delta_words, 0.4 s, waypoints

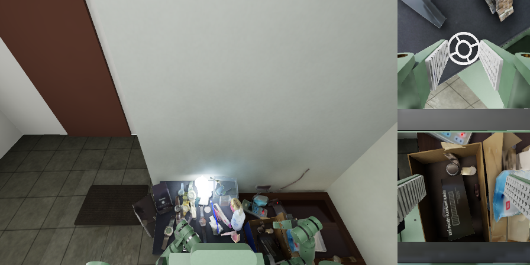R 505 1134 371, 1 96 29, 100 -1 -1, 85. L -61 1237 289, 0 100 -1, 79 0 -61, 38. Camera 1280, 1 71 71, 100 -2 0

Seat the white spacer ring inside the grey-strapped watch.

L right 4 up 21 away 5 tipaway 0 close 2
